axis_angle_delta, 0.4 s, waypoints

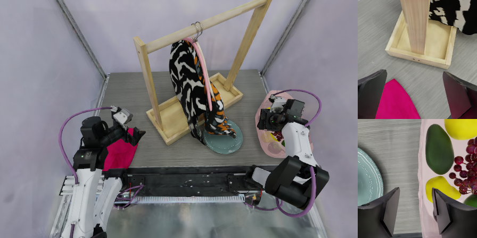R 263 -409 120, 59 -4 -81, -7 -100 0, 51. L 213 216 234, 72 -60 -35, -66 -74 -8, 86. Camera -113 16 852, 50 2 -87, -1 -100 -2

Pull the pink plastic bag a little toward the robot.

right position: 0.5 0.1 -0.2; rotation: 0.15 -0.69 0.71 1.4; gripper: 1.1
